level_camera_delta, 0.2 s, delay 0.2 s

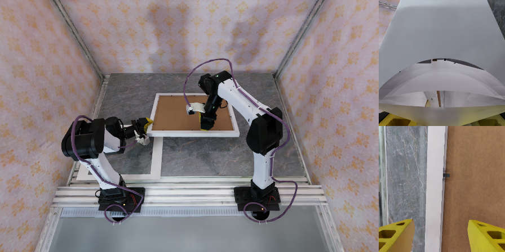R 61 695 400, -30 91 -27, -3 28 96, 46. L -192 763 441, 86 15 49, 0 96 -29, 25. Camera 852, 0 87 49, 100 0 0

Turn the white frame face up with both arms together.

R567483528549498555512 L500500500500500500476
